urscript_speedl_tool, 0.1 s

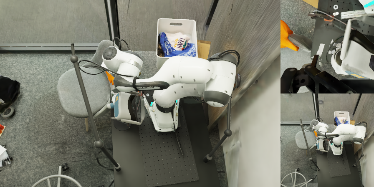R -84 1240 667, 14 99 10, 29 6 -95, 89. Camera 1629, 0 90 44, 100 0 0

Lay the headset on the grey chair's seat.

speedl(in_tool([-0.070, 0.120, -0.018, 0.55, 0.21, -0.98]), a=5)
rq_move(1)
